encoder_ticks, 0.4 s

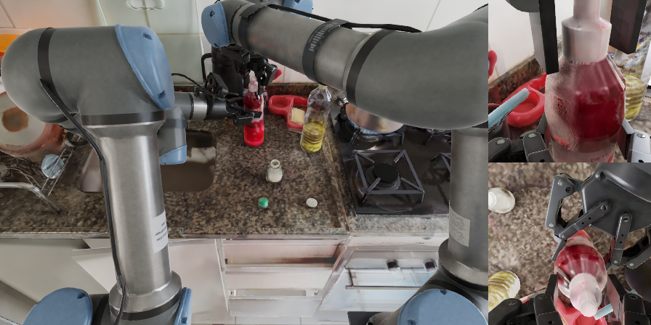R joints -54 -117 -73 -80 90 255, 628 -13 221, 0 0 -100, 63 77 0, 48. L joints -86 -128 -114 14 28 43, 630 -17 142, 38 -86 -34, -91 -41 0, 58. Camera -114 1 758, 65 1 -76, 1 -100 -1
1434,717,1219,1132,3075,4944,48,1073,596,753,2212,2364,2532,58

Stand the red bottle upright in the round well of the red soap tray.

1433,717,1222,1128,3072,4324,48,1073,596,753,2212,2364,2532,19
